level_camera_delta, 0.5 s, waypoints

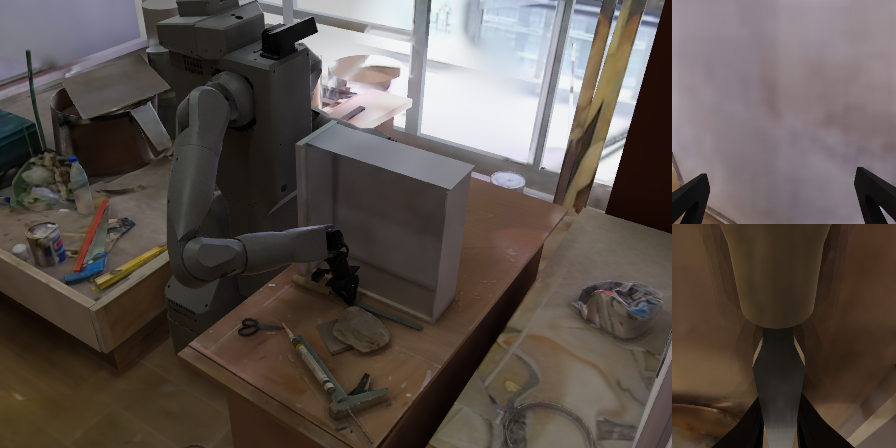R 45 1283 1470, 30 94 -17, 49 0 87, 19. L 166 1038 1715, -10 4 -99, -99 0 10, 89. Camera 1299, 0 56 83, 100 0 0

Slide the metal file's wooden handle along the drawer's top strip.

R500502500500500501513 L500500500500500500501
